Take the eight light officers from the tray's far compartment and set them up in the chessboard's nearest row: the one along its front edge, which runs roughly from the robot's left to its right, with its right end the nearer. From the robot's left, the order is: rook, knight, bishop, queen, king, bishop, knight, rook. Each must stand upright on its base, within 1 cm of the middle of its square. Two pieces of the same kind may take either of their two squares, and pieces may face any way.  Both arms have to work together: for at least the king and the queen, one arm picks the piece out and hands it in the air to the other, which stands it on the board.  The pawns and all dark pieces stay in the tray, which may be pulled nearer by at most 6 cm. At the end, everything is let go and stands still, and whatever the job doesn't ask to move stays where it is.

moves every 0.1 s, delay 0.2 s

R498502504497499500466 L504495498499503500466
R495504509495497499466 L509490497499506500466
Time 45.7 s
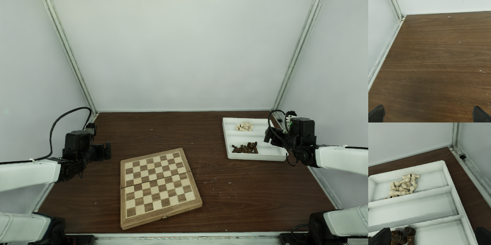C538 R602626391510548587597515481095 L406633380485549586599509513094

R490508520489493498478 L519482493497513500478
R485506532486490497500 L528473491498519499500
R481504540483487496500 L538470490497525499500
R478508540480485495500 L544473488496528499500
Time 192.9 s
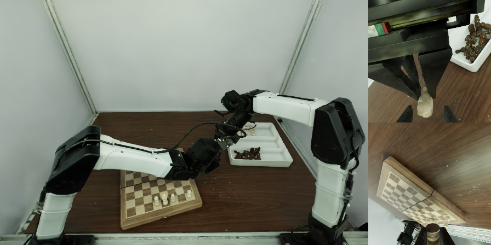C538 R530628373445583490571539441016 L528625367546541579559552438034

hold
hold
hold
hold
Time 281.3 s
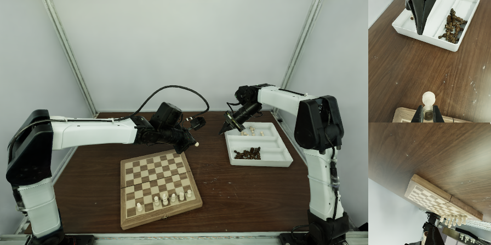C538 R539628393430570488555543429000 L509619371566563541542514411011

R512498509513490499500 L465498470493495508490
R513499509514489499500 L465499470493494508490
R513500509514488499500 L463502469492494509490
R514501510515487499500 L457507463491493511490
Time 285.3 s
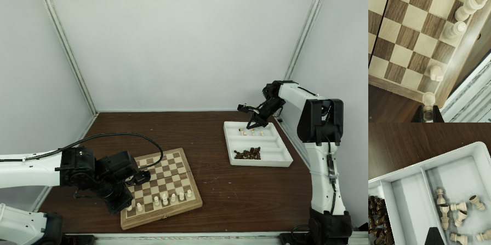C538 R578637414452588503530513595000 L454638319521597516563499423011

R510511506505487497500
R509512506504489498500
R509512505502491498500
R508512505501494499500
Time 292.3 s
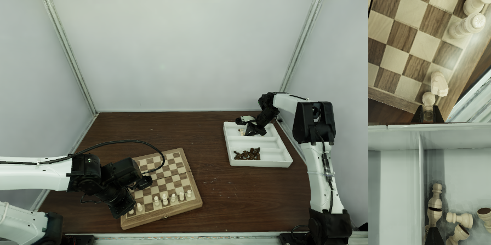C538 R579653415455589501505502600000 L454645319519597515564500423012

R494506502
R493508502 L500498500
R492509502 L500497500
R492509502 L500491500
R492509501 L500487500
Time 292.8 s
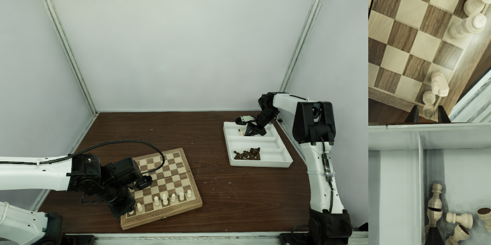C538 R579653415455589501506501600000 L454645320519597515564500423022

R492509501 L501483500
R492509500 L502482501
R493509500 L502483501
R492509500 L501483501
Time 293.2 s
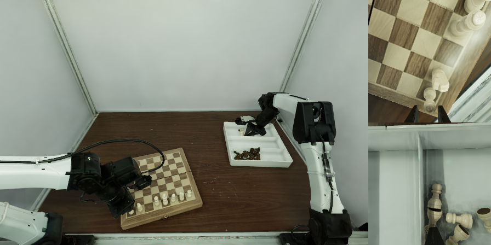C538 R579653415455589501506501600000 L453643319518597515564500423022

R493509500 L502482501
R494509500 L503481501
R496509500 L502484501
R497509500 L502487501
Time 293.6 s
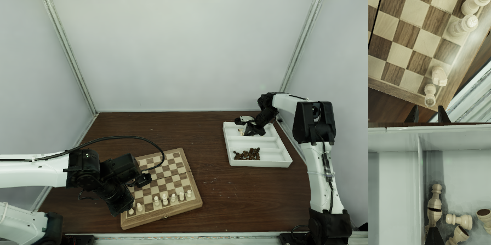C538 R578653415455589502506501600000 L453641319517597515564500423022

R497508500 L502490500
R497508500 L502491501
R498508500 L503491501501500497500
R498508500 L504490501502501497500
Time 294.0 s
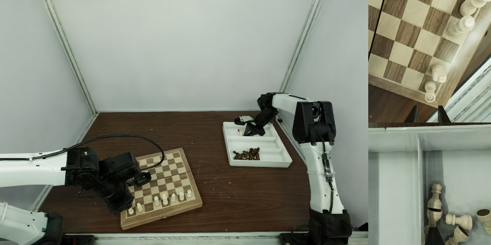C538 R578653415455589502506501600000 L453639319517598514564500423022

R498508500 L504491501
R498508500 L503494501
R498508500
R498508500
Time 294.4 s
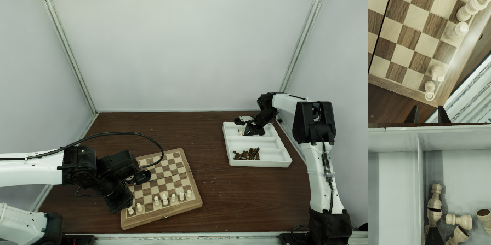C538 R577653415455589502506501600000 L454637320520597516564499423022

R498508500
R498509501
R498509501
R498510503
R498511504
R499511506
R499511509
R499511511
R500512512
R503512510
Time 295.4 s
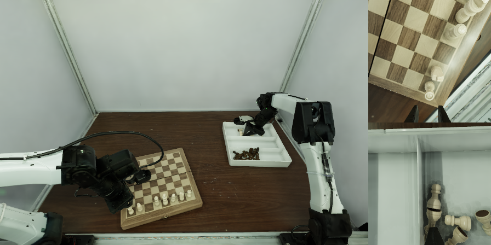C538 R577653416455589502505500600000 L454637320520597516563500423022

R504511508
R504510506
R504509504497501500500
R505507502
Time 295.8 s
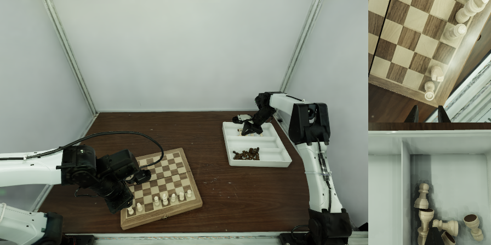C538 R576654420455589504505498600000 L454637320520597516563500423022

R505506502
R505506502
R505506502
R505506502
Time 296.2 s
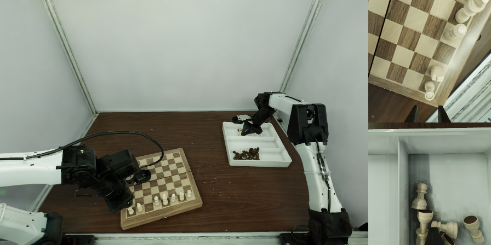C538 R576654420455589503505499600000 L454637320520597516563500423022

R504506501
R504506500
R502506500
R502506500
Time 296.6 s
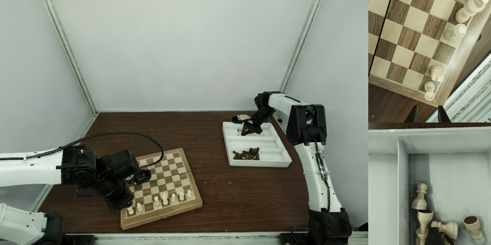C538 R576654420455589502505501600000 L454637320520597516563500423022

R501505500
R502505500
R502505500
R502505500
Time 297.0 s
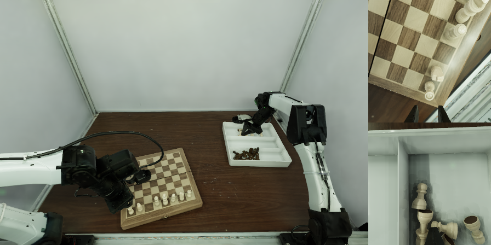C538 R576654420454589501505501600000 L454637320520597516563500423022

R502505500
R502505501
R503503502
R503501502
R503495502
R502489503
R502483503502500496500
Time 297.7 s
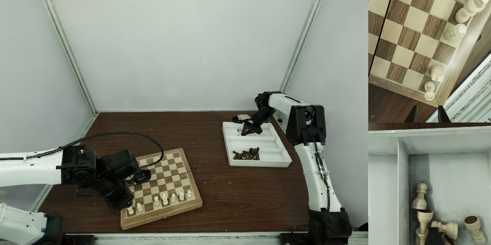C538 R576654420454589500505502600000 L454637320520597516563500423022

R502478503504501493500
R503475502508503487525
R503472503512505482525
R502469503516506477520
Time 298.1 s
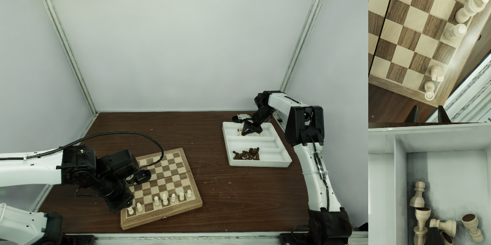C538 R577655420456590500506503600002 L454637320520597516563500423022

R501466506519506474500
R502465508521507473500
R504463511522508473500
R506463511522508476500
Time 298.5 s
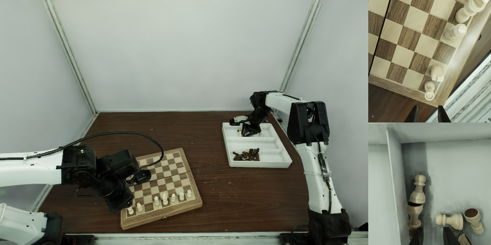C538 R576654418474596507509495599024 L454637320520597516563500423022

R507463513521508479500
R508464514518506485500
R507465514516505490500
R507466513514504494500
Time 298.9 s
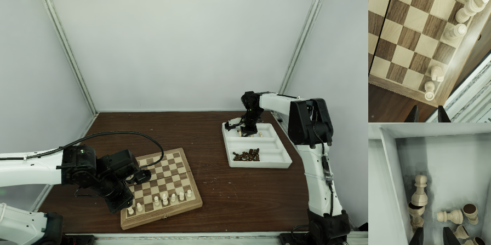C538 R576653417496598517510483598024 L454637320520597516563500423022

R506466511512503496500
R503465510511502498500
R501464510511501498500
R500466509511501499500
